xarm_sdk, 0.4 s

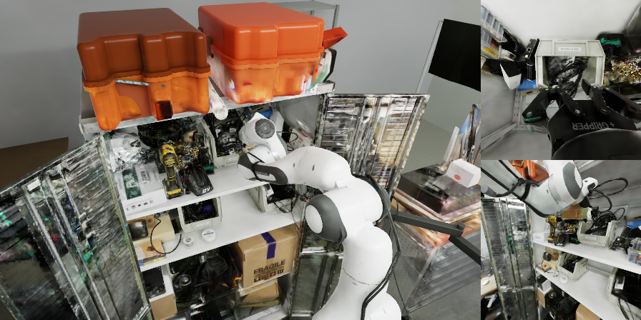R 783 -47 178, 80 -12 -58, 16 99 1, 52. Camera -259 491 868, 73 -38 -56, -46 -89 0
arm.set_servo_cartesian([782.7, -46.6, 177.6, 179.4, 54.3, 170.5])
arm.set_gripper_position(492)

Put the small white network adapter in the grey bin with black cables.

arm.set_servo_cartesian([776.4, -45.4, 180.0, 180.0, 53.5, 171.0])
arm.set_gripper_position(489)
